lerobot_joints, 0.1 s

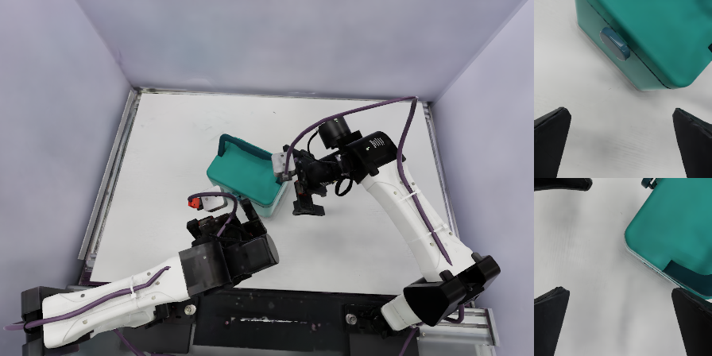R joints 29 103 103 -72 -44 -64, 281 -39 240, -14 72 -68, 98 19 0, 91. L joints -67 78 69 -64 -53 -87, 212 99 214, 81 16 -57, 35 -90 25, 92. Camera 49 10 866, 39 2 -92, 5 -100 0
{"right_j1.pos": 28.9, "right_j2.pos": 102.7, "right_j3.pos": 103.2, "right_j4.pos": -72.3, "right_j5.pos": -43.9, "right_j6.pos": -63.9, "right_grip.pos": 99, "left_j1.pos": -67.2, "left_j2.pos": 77.7, "left_j3.pos": 68.5, "left_j4.pos": -64.2, "left_j5.pos": -53.4, "left_j6.pos": -87.3, "left_grip.pos": 100}

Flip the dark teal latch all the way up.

{"right_j1.pos": 28.2, "right_j2.pos": 101.6, "right_j3.pos": 105.4, "right_j4.pos": -72.0, "right_j5.pos": -47.6, "right_j6.pos": -66.0, "right_grip.pos": 100, "left_j1.pos": -67.2, "left_j2.pos": 78.0, "left_j3.pos": 68.8, "left_j4.pos": -65.0, "left_j5.pos": -54.1, "left_j6.pos": -87.9, "left_grip.pos": 100}
